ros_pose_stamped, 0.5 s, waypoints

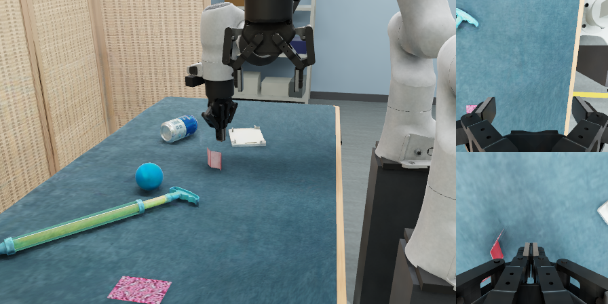R 490 -131 79, -1 -4 -100, -45 -89 4, 1. L 328 249 302, -2 -1 -100, -100 -3 2, 85. Camera 255 967 473, 18 -91 -37, -98 -19 0
right_pose: {position: {x: 0.4901, y: -0.1309, z: 0.0792}, orientation: {x: 0.973, y: -0.232, z: 0.000, w: 0.019}}
right_gripper: {position: 0.0013}
left_pose: {position: {x: 0.3280, y: 0.2491, z: 0.3023}, orientation: {x: 0.718, y: -0.695, z: -0.004, w: 0.013}}
left_gripper: {position: 0.0849}

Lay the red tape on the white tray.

right_pose: {position: {x: 0.5000, y: -0.0758, z: 0.0843}, orientation: {x: 0.996, y: -0.094, z: 0.001, w: -0.002}}
right_gripper: {position: 0.0251}
